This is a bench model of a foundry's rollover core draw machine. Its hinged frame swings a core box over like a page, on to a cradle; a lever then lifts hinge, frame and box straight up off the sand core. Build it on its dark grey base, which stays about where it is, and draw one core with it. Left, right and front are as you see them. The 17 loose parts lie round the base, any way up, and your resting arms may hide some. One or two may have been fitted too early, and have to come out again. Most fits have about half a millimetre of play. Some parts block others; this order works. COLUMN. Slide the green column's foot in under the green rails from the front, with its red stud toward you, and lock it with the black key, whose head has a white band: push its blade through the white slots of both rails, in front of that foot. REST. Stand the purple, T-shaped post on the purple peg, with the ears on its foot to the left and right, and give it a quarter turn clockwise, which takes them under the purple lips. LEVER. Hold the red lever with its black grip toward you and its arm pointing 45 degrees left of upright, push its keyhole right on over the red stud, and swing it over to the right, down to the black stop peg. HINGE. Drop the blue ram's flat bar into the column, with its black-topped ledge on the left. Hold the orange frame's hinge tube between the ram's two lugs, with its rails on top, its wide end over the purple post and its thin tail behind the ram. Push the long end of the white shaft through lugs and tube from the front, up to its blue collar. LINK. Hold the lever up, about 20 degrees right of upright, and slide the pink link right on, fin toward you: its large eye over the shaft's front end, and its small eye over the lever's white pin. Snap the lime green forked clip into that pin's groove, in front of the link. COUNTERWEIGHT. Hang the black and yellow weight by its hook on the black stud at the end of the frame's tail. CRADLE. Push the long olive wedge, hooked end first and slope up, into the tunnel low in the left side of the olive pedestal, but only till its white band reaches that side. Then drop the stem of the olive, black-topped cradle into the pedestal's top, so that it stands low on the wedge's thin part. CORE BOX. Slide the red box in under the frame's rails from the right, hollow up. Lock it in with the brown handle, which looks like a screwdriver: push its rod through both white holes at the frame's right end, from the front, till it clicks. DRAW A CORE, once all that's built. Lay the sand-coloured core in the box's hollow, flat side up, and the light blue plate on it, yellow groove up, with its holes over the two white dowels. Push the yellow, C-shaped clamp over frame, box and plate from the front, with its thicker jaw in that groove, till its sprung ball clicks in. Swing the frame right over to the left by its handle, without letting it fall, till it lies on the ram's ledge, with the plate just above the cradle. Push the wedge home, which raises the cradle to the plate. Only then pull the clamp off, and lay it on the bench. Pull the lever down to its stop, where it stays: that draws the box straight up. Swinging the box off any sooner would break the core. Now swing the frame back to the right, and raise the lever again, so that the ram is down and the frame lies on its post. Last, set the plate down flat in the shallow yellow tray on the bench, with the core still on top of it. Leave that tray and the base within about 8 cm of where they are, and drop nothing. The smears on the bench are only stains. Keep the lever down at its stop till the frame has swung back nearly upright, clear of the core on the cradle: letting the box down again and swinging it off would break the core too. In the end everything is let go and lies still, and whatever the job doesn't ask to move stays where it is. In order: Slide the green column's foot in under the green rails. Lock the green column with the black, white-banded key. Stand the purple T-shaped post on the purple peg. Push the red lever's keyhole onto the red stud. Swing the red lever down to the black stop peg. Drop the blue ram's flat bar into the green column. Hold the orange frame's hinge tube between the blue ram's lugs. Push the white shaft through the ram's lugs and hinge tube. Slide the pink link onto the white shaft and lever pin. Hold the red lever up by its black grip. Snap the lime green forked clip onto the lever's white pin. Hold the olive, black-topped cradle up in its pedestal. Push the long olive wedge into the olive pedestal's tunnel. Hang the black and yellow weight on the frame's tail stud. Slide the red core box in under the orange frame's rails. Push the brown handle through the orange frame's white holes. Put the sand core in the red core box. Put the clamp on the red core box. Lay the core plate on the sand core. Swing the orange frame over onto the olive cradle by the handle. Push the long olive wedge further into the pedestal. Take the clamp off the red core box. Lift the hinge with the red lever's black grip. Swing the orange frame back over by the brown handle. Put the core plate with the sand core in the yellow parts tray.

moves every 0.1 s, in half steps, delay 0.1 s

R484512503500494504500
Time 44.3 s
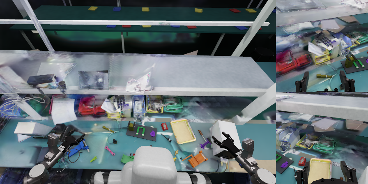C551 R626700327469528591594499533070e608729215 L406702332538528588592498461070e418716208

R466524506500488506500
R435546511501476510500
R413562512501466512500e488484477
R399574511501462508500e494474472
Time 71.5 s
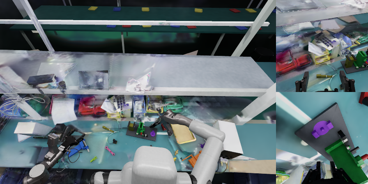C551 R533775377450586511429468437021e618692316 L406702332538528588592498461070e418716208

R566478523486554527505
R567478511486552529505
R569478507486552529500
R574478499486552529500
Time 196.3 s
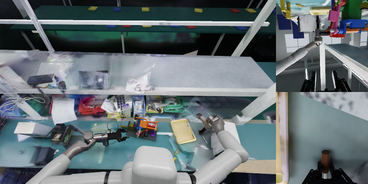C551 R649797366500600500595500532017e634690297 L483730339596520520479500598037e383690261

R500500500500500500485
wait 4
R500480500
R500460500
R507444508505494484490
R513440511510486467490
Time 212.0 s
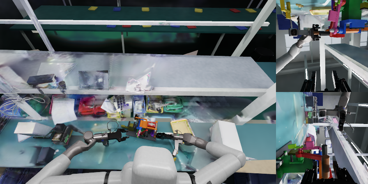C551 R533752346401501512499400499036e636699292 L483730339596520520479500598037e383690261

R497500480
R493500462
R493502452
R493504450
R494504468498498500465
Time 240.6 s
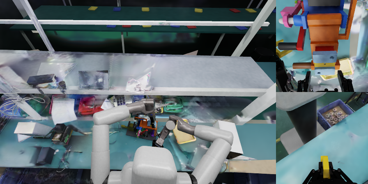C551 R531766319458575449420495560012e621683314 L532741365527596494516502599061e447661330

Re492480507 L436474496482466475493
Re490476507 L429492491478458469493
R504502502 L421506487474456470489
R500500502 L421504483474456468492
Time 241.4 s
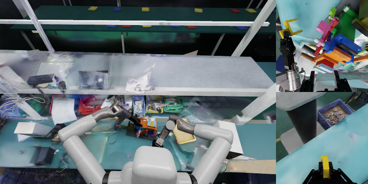C551 R531767320459576450419495559012e618679315 L503738362568573495465538586040e403677311

R487488513523484482490 L419504492476454470490
R483486521532478476490 L419504488476454470494
R476478530540474475490 L423506489476456472500e449542399
R474476534546474475490 L425508489476458472500e459536403
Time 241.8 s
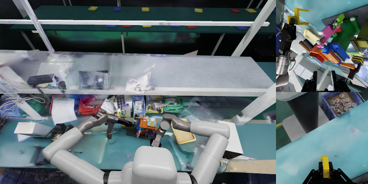C551 R528764324477590464412497548012e610669319 L487738361582557509451560563031e389685293

R475470538548476477490 L445504492483470479500
R477468540548476477490 L462506495489478487500
R483464539551478478490 L484500497495490492500
R486460535551478480490 L494504496
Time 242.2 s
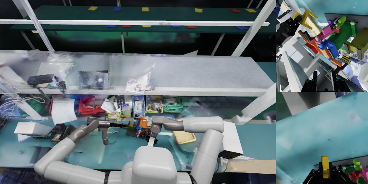C551 R524759333497600496406499533012e598657321 L479738360586548518450571549031e385688281

R492458529549478483490
R498458522545480485490
R501466512533486490490
R502476506524490494490e474454474
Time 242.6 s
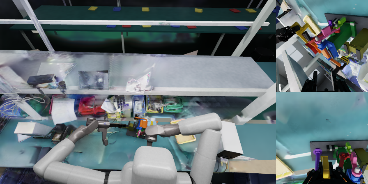C551 R523751338506596526402500521012e589647318 L479738359586548518450571549031e385688280

R502488504512494497490e483470481
R506496502504498496490
R504500500
hold
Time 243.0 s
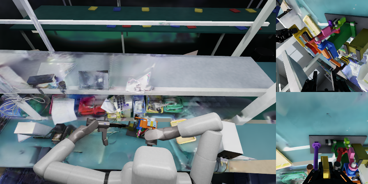C551 R523749338506595531402501518012e587642316 L479738359586548518450571549031e385688280

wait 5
R503500510
R505500518500500502490
R505500518
R503500514
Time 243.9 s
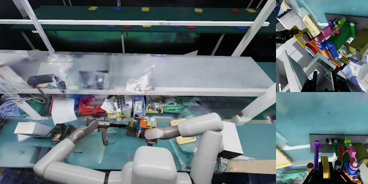C551 R524749340506595531402500518012e587642316 L479738359586548518450571549031e385688280

R501500512
R501500510
R503500512e500494494
R503500514e500492494
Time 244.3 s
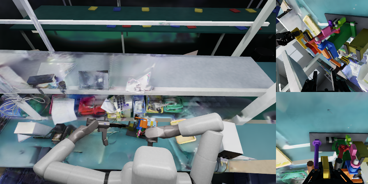C551 R524750342506595531402500518012e588642316 L479738359586548518450571549031e385688280

R503498516
R503500514
R501500510
R500500504
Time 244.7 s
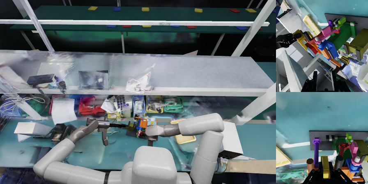C551 R525749345506595531402500518012e588642315 L479738359586548518450571549031e385688280

hold
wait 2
R501500512
R504498522
R504498526
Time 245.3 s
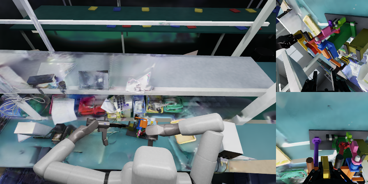C551 R525749347506595531402500518012e588642315 L479738359586548518450571549031e385688280

R504498526
R506498526
R506498528
R504498528502502502490
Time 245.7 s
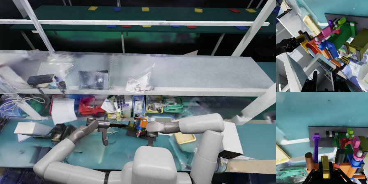C551 R526749351506595531402500518012e589643316 L479738359586548518450571549031e385688280

R504498528
R503498518
R503498510
R500500502
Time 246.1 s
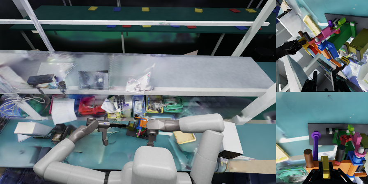C551 R526749353505595531402500518012e589643316 L479738359586548518450571549031e385688280

R500502496500500500490
R500502496
hold
hold
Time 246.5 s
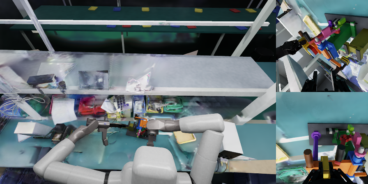C551 R526749353505595531402500518012e589643316 L479738359586548518450571549031e385688281

hold
R500500498500500500514 L487500519498496502500
R500500498500500500513 L475500538498494502500
R499482492500500500511 L456526565496490504485
R497464486 L443552580492488507485
R501440484499500510500 L441590574490488507483
